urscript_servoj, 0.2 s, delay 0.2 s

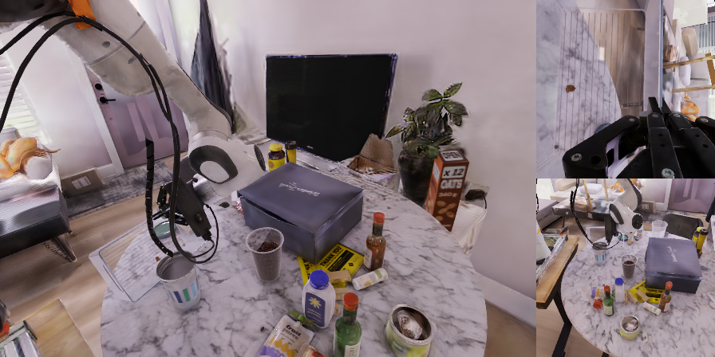R joints 11 28 -7 -121 54 99 -52, 407 227 177, -49 74 -46, -6 50 86, 4. Camera 160 -411 579, 66 59 -47, 62 -78 -9
servoj([0.1911, 0.4942, -0.1210, -2.1070, 0.9419, 1.7228, -0.9131])
rq_move(244)

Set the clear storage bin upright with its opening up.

servoj([0.4007, 0.3241, -0.1161, -2.1750, 0.7918, 1.9704, -0.4903])
rq_move(254)
